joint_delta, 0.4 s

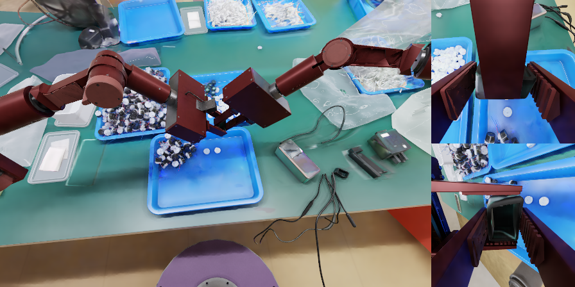R joints 21 64 -15 -89 128 41 40, 515 -17 149, -4 71 -70, 4 -70 -71, 30. L joints 1 68 -17 -101 -84 58 14, 516 -10 143, 5 -70 -71, -100 -5 -1, 47. Base. Head 0 60. Camera 185 0 610, 50 0 -87, 0 -100 -1

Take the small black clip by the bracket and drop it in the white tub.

R500500500500500500499513 L500500500500499500500482 B500500500
